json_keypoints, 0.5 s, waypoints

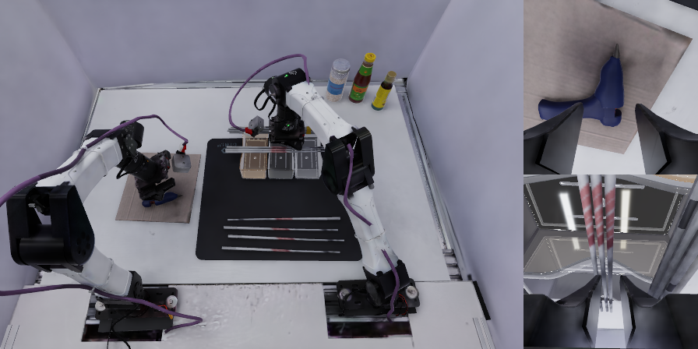R 431 -135 71, -2 0 -100, 100 -4 -2, 18. L 299 269 71, 7 -34 -94, -97 -25 2, 53. Camera -98 -26 857, 48 0 -88, -4 -100 -2
{"right": {"points": [433.9, -135.0, 191.1, 411.9, -134.3, 71.6, 450.0, -135.9, 70.6]}, "left": {"points": [291.0, 310.2, 183.3, 263.5, 260.2, 71.6, 334.2, 278.7, 69.8]}}

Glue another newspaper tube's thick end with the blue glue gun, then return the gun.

{"right": {"points": [394.7, -109.5, 228.7, 373.2, -108.2, 109.0, 412.3, -109.9, 108.4]}, "left": {"points": [291.0, 310.3, 183.3, 263.3, 260.3, 71.5, 334.4, 278.9, 69.8]}}
